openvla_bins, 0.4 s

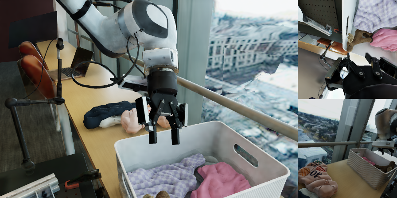R 37 97 506, 2 96 -28, 83 14 54, 61. Camera 527, 0 -92 -39

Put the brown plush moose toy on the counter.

119 131 126 112 137 128 179
